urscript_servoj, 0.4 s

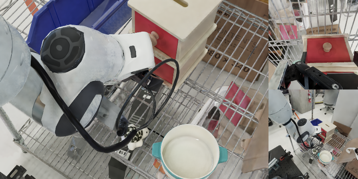R joints 18 39 -9 -123 11 193 3, 677 73 112, 54 -2 -84, 4 100 0, 88. Camera 275 -207 910, 39 28 -88, 59 -81 0
servoj([0.3123, 0.6737, -0.1498, -2.1468, 0.1944, 3.3658, 0.0480])
rq_move(1)

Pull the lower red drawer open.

servoj([0.2937, 0.6881, -0.1245, -2.1961, 0.1844, 3.4715, 0.0378])
